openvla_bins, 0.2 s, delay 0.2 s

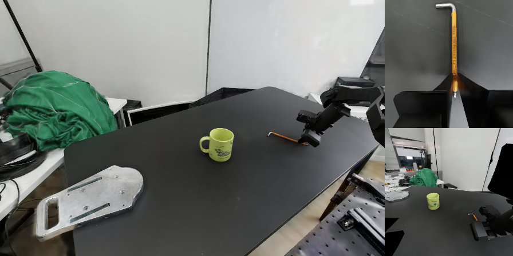R 452 52 793, -32 65 69, 59 -44 68, 5. Camera 493, 1 -84 -55

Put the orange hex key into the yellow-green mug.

128 128 128 128 128 128 60
